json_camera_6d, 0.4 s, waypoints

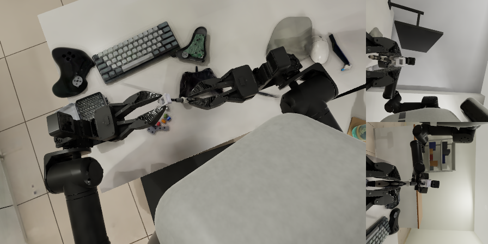R 25 -59 631, -96 29 -4, -29 -94 17, 15. L -54 -44 562, 89 -35 -28, 28 92 -26, 23. Camera 833, 0 -16 -99
{"right": {"position": [0.025, -0.059, 0.631], "rotation": [-0.009, -0.180, -0.984, -0.295, -0.939, 0.175], "gripper": 0.015}, "left": {"position": [-0.054, -0.044, 0.562], "rotation": [-0.354, -0.156, -0.922, 0.283, 0.922, -0.265], "gripper": 0.023}}

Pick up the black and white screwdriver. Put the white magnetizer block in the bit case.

{"right": {"position": [0.035, -0.057, 0.644], "rotation": [-0.014, -0.192, -0.981, -0.292, -0.938, 0.188], "gripper": 0.000}, "left": {"position": [-0.054, -0.044, 0.563], "rotation": [-0.355, -0.156, -0.922, 0.283, 0.922, -0.265], "gripper": 0.000}}
